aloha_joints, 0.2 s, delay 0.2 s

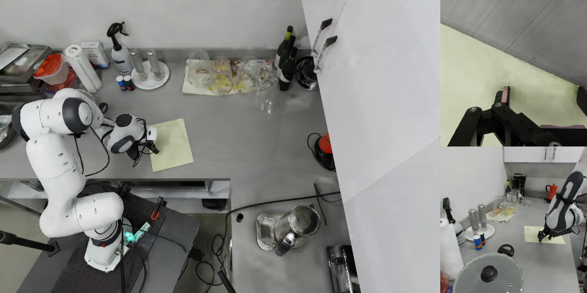R joints 37 32 -16 -144 48 182 4, 452 65 7, 16 -9 -98, 47 88 0, 76. Camera -43 -504 1328, 42 16 -89, 35 -93 0
[0.646, 0.559, -0.276, -2.506, 0.845, 3.172, 0.068, 0.86]

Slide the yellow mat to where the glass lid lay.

[0.882, 0.576, -0.329, -2.519, 0.881, 3.148, 0.242, 0.86]
